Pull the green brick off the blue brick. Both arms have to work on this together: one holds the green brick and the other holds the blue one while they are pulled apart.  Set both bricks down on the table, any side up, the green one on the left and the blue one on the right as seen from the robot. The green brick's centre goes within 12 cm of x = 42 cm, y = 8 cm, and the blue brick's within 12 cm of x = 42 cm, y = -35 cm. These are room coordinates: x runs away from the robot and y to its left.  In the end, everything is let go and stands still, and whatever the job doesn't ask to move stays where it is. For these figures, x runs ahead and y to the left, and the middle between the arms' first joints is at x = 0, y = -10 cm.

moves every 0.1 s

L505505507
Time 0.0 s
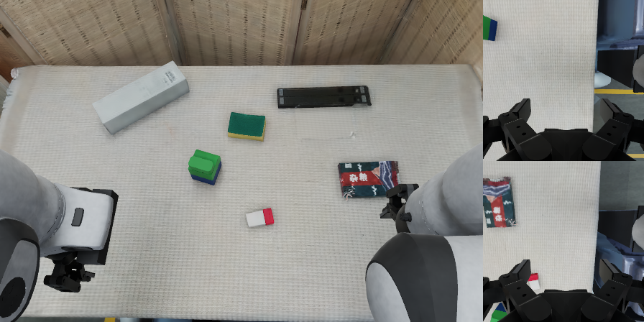C568 R554640268501600498500498400085e555555151 L432641269499600498495498400085e429555152

L509510515500502500500
L519521530500504500500
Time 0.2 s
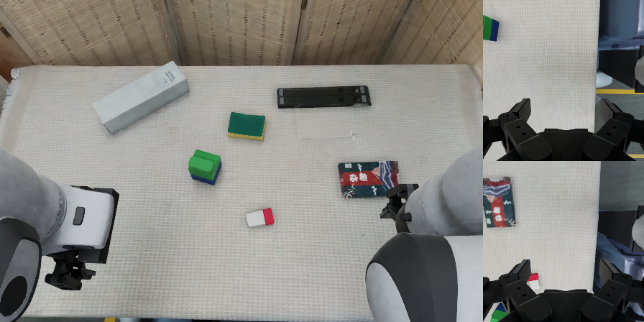C568 R554640268501600498500498400085e555555151 L433641270499600499495499400085e429554153

L528531542500506500500
L535540553499507499500
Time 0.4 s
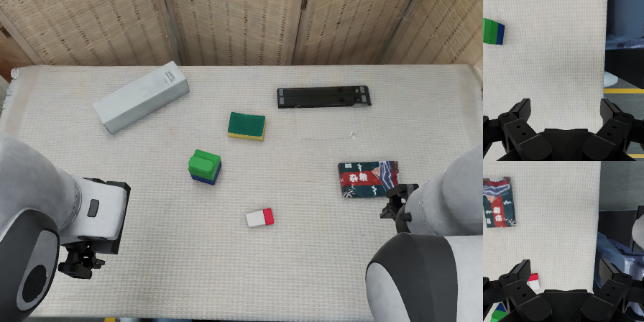C568 R554640268501600498500498400085e555555151 L436645276498600501491501400085e429552159

L540546559497507499500
L542548563497507499500
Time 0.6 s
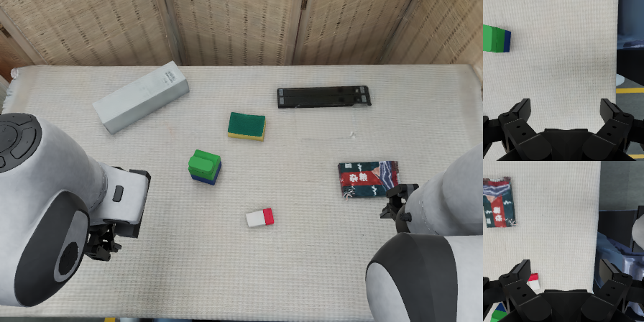C568 R554640268501600498500498400085e555555151 L441650283498600502487501401085e429549169

L543549565497507499500
L543549566497507498500
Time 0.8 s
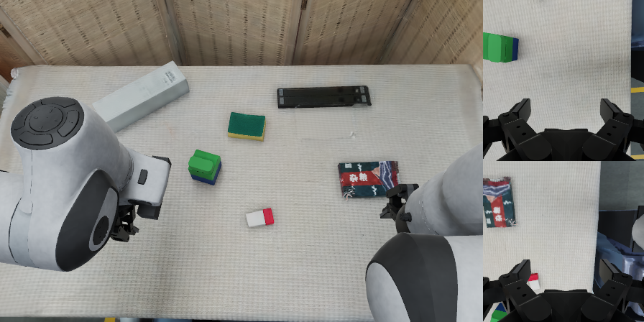C568 R554640268501600498500498400085e555555151 L446656292498600501483501401085e431547182

L543549566497507498500
L542549567497507498500
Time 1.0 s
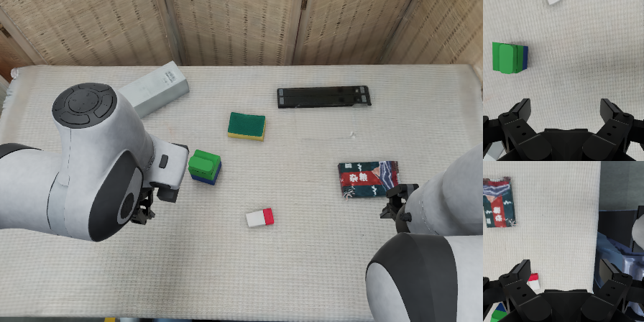C568 R554640268501600498500498400085e555555151 L452662300499600501480501402085e432547195

L541549567498507499500
L540549566499508499500
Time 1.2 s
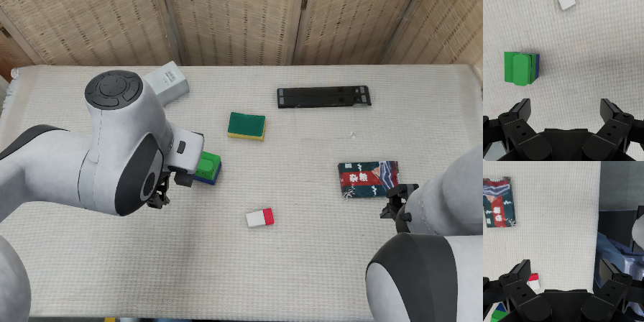C568 R554640268501600498500498400085e555555151 L457668309500600500477500403085e434549207

L538549565499508500500
L533543558499508500500
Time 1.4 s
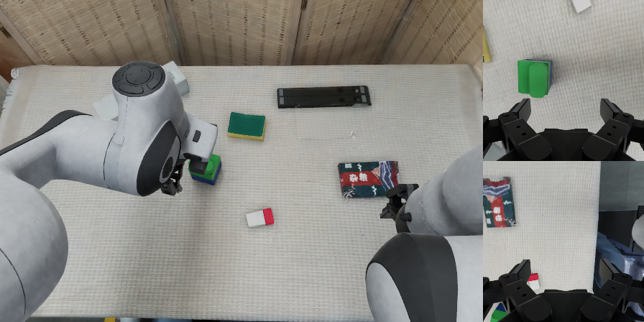C568 R554640268501600498500498400085e555555151 L461673315501600500474501403085e435551215

L528538551499507501500
L521529540500505501500
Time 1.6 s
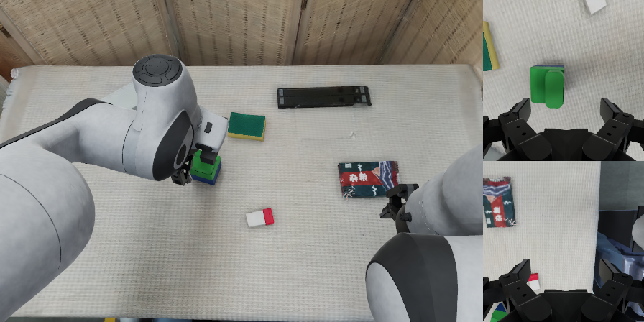C568 R554640268501600498500498400085e555555151 L465678322501600500471500404085e437555224

L515522530500504501500
L509514520
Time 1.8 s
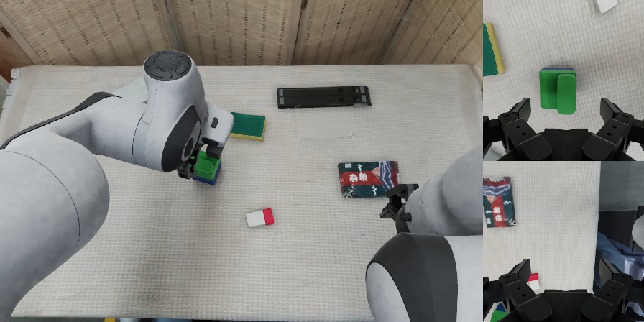C568 R554640268501600498500498400085e555555151 L468681326500600499470500405085e438558229

L505509513
L502506508
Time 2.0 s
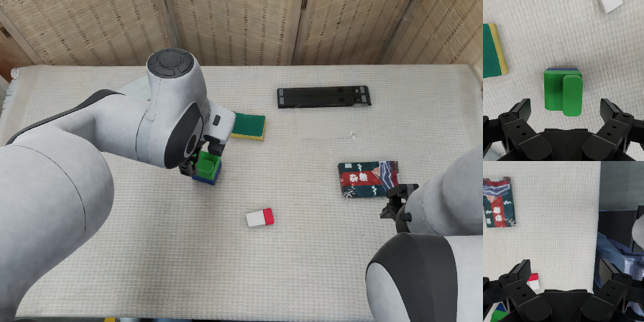C568 R554640268501600498500498400085e555555151 L469682328501600500469500405085e438559231

L501505505
L501505504
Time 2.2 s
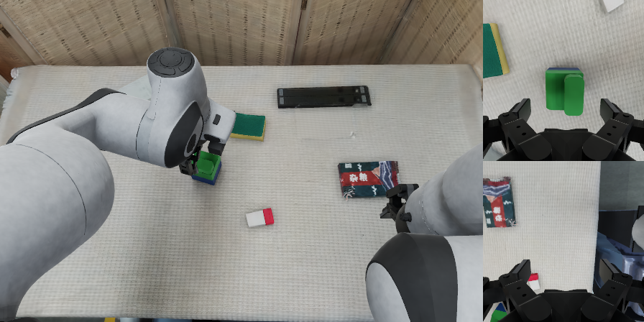C568 R554640268501600498500498400085e555555151 L469682329500600500469500405085e438559231

L501505503
L501505502
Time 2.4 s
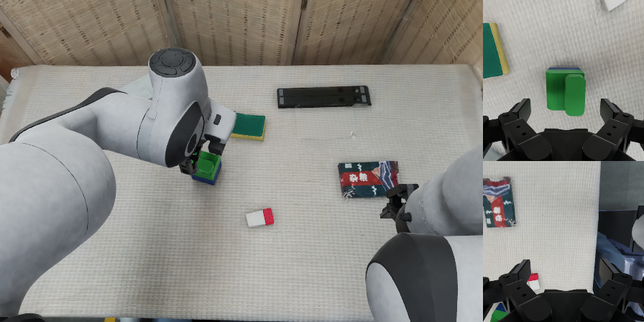C568 R554640268501600498500498400085e555555151 L469683329500600500468500405085e439560232

L501503501
hold
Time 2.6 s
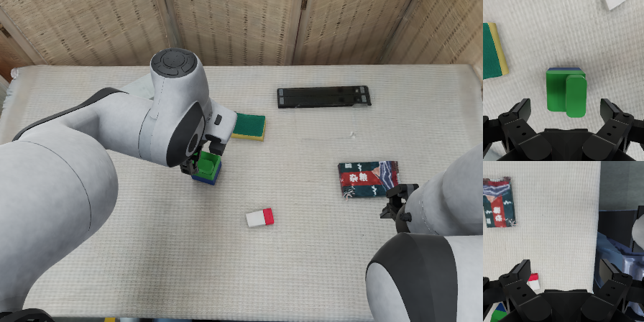C568 R554640268501600498500498400085e555555151 L469684330500600499468499405085e439560233

hold
hold
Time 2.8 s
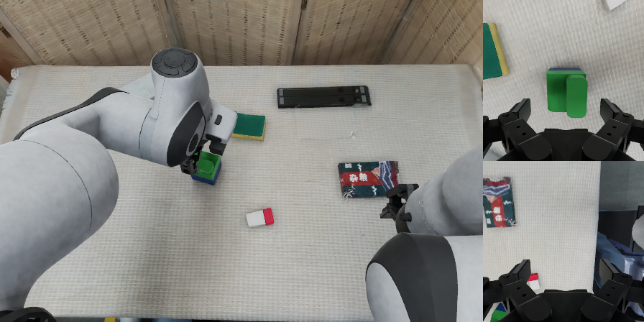C568 R554640268501600498500498400085e555555151 L469684330500600499468499405085e439560233

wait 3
L500508499
L500517499
L500525499
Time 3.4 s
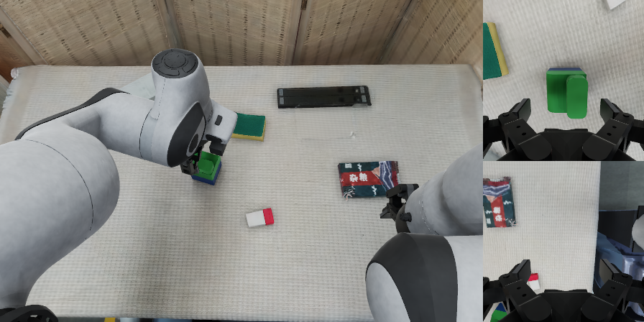C568 R554640268501600498500498400085e555555151 L469685330500600499468499405085e439561234

L500531499
L500534499
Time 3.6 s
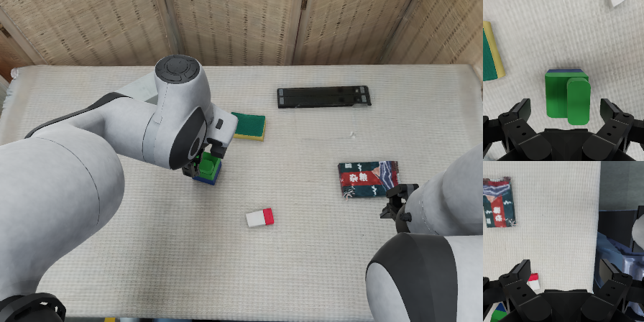C568 R554640268501600498500498400085e555555151 L469689330500600499467499406085e439562236

L499534499
L499531499
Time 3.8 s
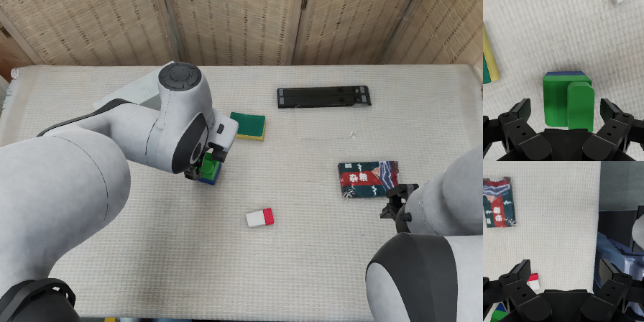C568 R554640268501600498500498400085e555555151 L469694330500600499467499406085e440564238

L498527499
L498520500
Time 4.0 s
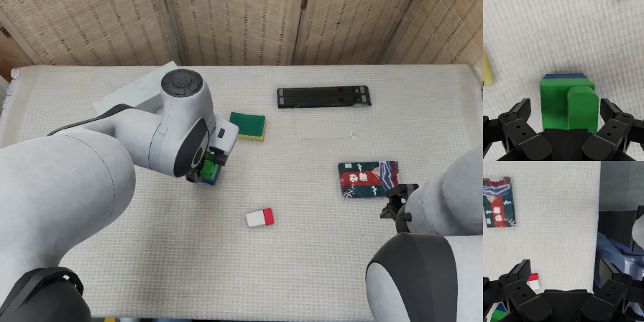C568 R554640268501600498500498400085e555555151 L470698330500600498466499406085e440566240

L497514500
L497509500
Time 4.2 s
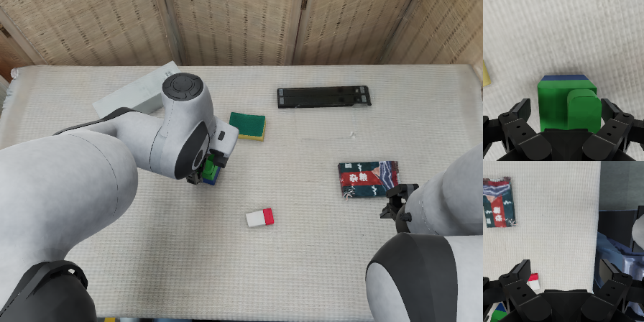C568 R554640268501600498500498400085e555555151 L470700329500600498466499406085e440567241

L497506501
L498504501502498500460
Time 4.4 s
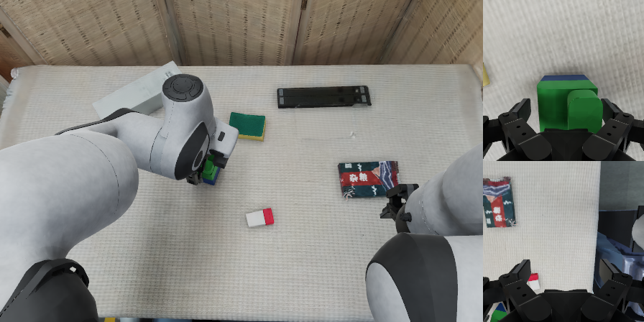C568 R554640268501600498500498400085e555555151 L469701329500600498466499406085e440567241

L498503500501498500460
L498502500501498500460
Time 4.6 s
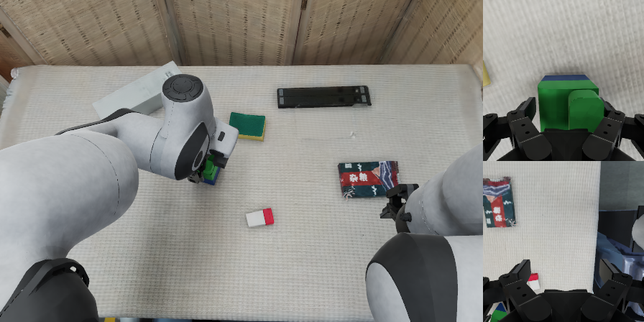C568 R554640268501600498500498400085e555555151 L470701330500600499466499406068e440567241

L498501499501498500460
L498501499501498500460
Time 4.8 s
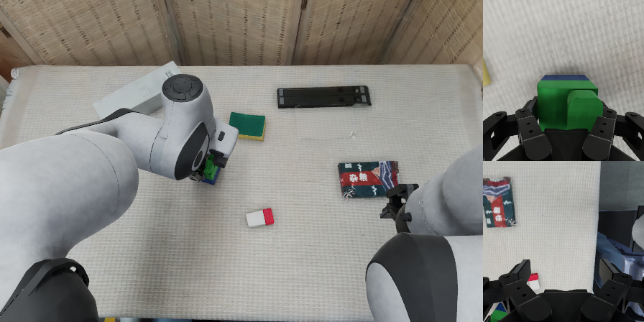C568 R554640268501600498500498400085e555555151 L469701330500600499467499406060e440567241

L498502499501498500460
L498502499501498500460
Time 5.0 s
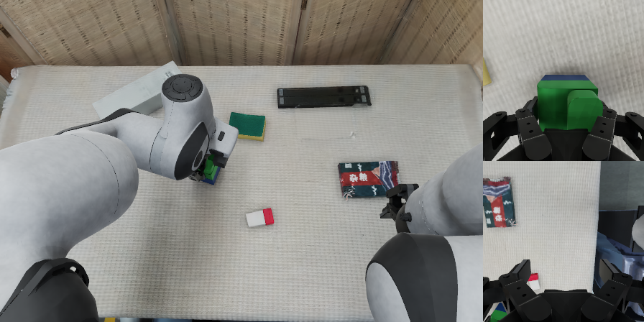C568 R554640268501600498500498400085e555555151 L469701330500600499467499406060e440567241

L498502499501498500460
L498501498
